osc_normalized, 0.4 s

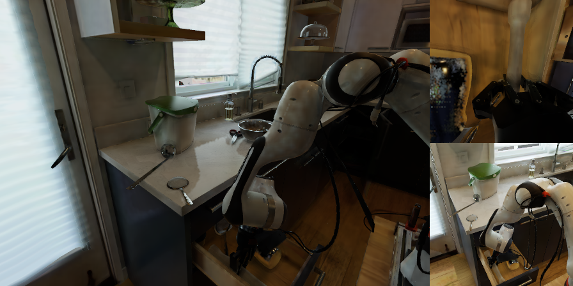R 447 217 -267, -2 33 -94, 1 94 33, 35. Camera 167 664 419, 62 -69 -37, -74 -67 1

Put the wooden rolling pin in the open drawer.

[-0.001, -0.001, -0.069, -0.002, -0.007, -0.004, 1.00]
